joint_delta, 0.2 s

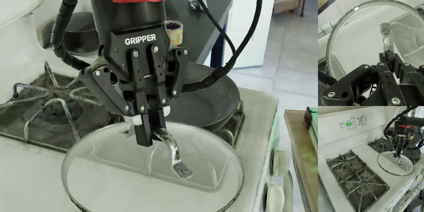R joints 11 -14 1 -141 26 117 40, 384 166 161, -22 35 -91, 70 71 10, 17. Camera 339 510 434, 9 -82 -57, -99 -11 0

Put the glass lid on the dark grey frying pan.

R472478461518439429424483
